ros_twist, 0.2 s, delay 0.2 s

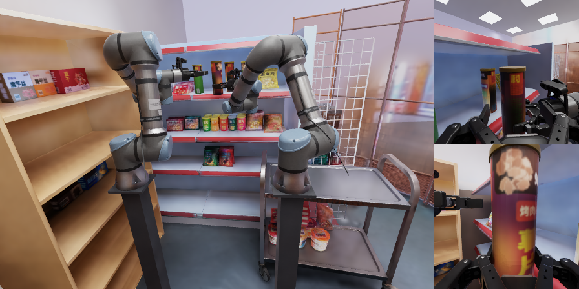R 629 21 74, 56 83 0, 83 -56 1, 68. L 573 84 160, 63 -77 0, -77 -63 0, 87. Camera -821 -194 237, 92 15 -37, 14 -99 -7

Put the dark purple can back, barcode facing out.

right_twist: {linear: {x: -0.002, y: 0.001, z: -0.001}, angular: {x: 0.00, y: 0.00, z: 0.00}}
right_gripper: {position: 0.043}
left_twist: {linear: {x: 0.000, y: 0.000, z: 0.000}, angular: {x: 0.00, y: 0.00, z: 0.00}}
left_gripper: {position: 0.087}
